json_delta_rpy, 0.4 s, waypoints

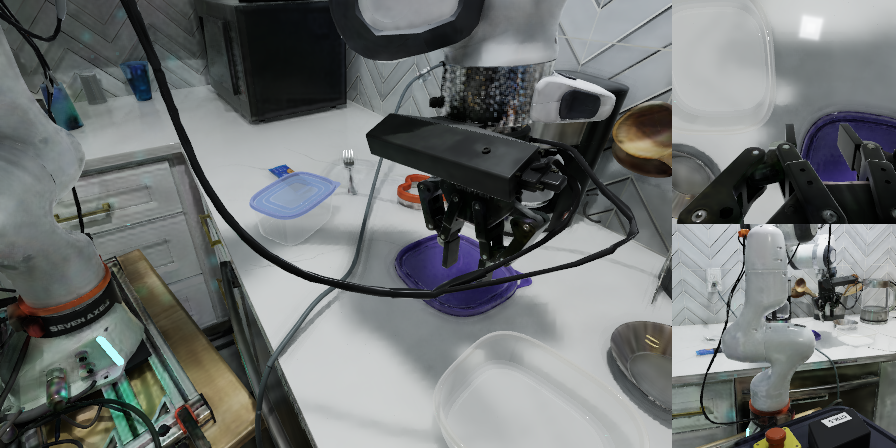R 356 -468 119, -1 -9 -100, 9 99 -9, 41. Camera 39 -600 398, 55 61 -57, 74 -67 -2

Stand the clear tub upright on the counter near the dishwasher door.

{"arm": {"position": {"x": -44.4, "y": -44.7, "z": -17.7}, "rotation": {"roll": -3.6, "pitch": 0.3, "yaw": 2.8}}}
